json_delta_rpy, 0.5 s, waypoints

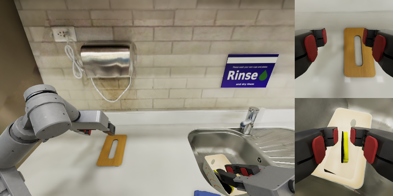R 598 -401 -68, 69 29 -67, 39 -92 0, 45. L 710 240 112, 64 -1 -77, -6 -100 -4, 106. Base. Camera 124 -1 596, 90 -1 -44, -2 -100 -1

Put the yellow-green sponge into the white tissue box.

{"right": {"position": {"x": 1.1, "y": 2.7, "z": 25.6}, "rotation": {"roll": 0.1, "pitch": 0.0, "yaw": -0.1}, "grip": 0.51}, "left": {"position": {"x": -0.1, "y": 0.0, "z": 0.0}}}
